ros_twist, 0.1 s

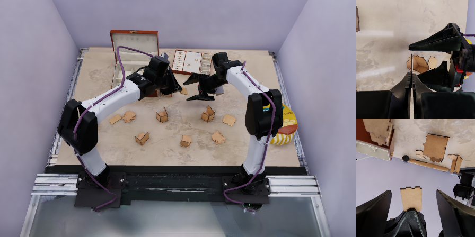R 373 -50 146, 4 66 -75, -94 -23 -26, 68. L 365 -8 183, 59 -49 -64, 1 -79 61, 2. Camera -193 -7 960, 47 0 -88, 3 -100 2

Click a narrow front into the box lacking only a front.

right_twist: {linear: {x: -0.037, y: -0.065, z: 0.047}, angular: {x: -0.11, y: 0.14, z: 0.05}}
right_gripper: {position: 0.068}
left_twist: {linear: {x: -0.018, y: 0.028, z: -0.023}, angular: {x: 0.15, y: 0.04, z: -0.03}}
left_gripper: {position: 0.000}
